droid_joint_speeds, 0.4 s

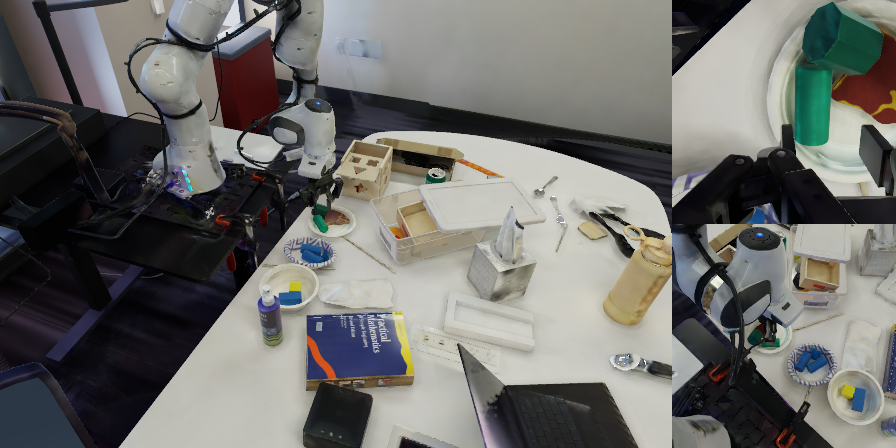R joints 18 34 6 -156 22 190 45, 330 110 80, 0 0 -100, 72 69 0, 44. Camera 733 -928 984, -25 72 -65, 95 33 0

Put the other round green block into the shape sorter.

[-0.05, 0.28, 0.04, 0.15, -0.01, 0.14, -0.02, 0.49]
